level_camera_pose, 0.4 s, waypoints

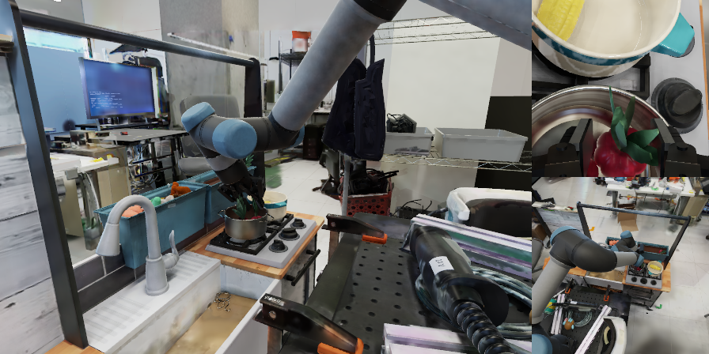R -36 281 797, 41 84 35, 88 -27 -38, 35. Camera 502, 0 25 97, 100 0 0
R491570449541584535588473462035

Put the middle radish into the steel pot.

R491555445541584535588473462052
